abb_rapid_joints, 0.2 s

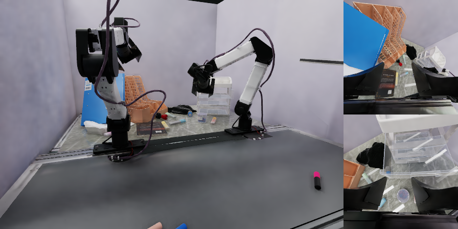R joints 39 73 48 -29 60 54, 299 -222 168, 79 -47 -39, -54 -84 -7, 78. L joints -15 49 64 -31 -5 -34, 282 226 346, 94 -17 -28, 0 -86 52, 87. Camera -677 316 307, 92 -31 -24, -32 -95 0
T_ROB_R: MoveAbsJ [39.3,73.4,47.7,-28.8,60.1,54.0], vmax, fine, tool0;
T_ROB_R: g_MoveTo 78.3;
T_ROB_L: MoveAbsJ [-15.4,49.4,63.5,-30.9,-4.8,-33.6], vmax, fine, tool0;
T_ROB_L: g_MoveTo 86.8;

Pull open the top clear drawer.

T_ROB_R: MoveAbsJ [39.3,73.4,47.7,-28.8,60.2,54.1], vmax, fine, tool0;
T_ROB_R: g_MoveTo 66.1;
